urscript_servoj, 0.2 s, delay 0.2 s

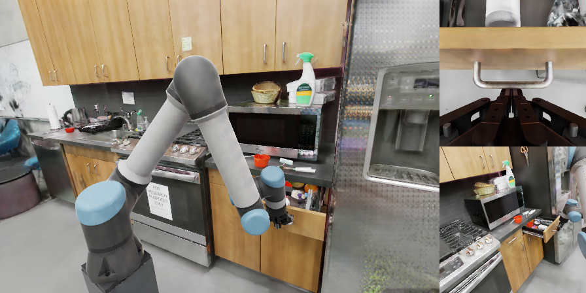R joints -231 -50 121 -172 -72 -57, 509 -290 -101, 36 5 -93, 14 -99 0, 1. Camera -204 -552 483, 76 57 -31, 59 -81 -6
servoj([-4.0277, -0.8730, 2.1080, -3.0017, -1.2489, -0.9914])
rq_move(251)

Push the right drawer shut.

servoj([-3.9903, -0.8461, 2.0630, -3.0198, -1.2369, -0.9479])
rq_move(254)
